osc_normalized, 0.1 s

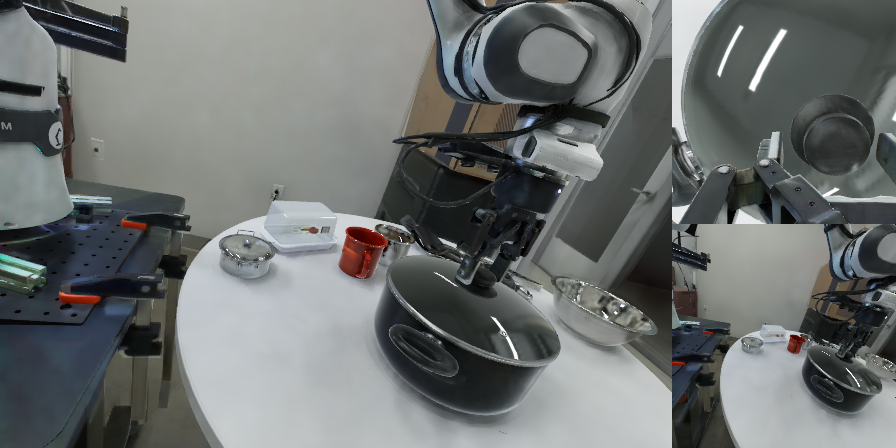R 627 -159 152, -2 1 -100, 96 28 -2, 66. Camera 274 -510 335, 31 88 -35, 94 -22 27

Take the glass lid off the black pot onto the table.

[0.002, 0.001, 0.001, 0.000, 0.000, 0.000, -0.52]
